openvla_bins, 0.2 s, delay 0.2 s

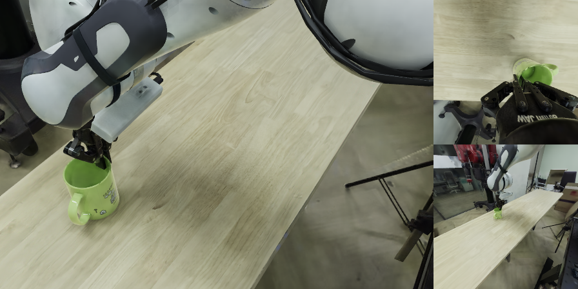R -213 30 793, -2 70 72, -49 62 -61, 7. Camera 673, 0 -70 -72

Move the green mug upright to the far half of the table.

128 128 128 128 128 128 13
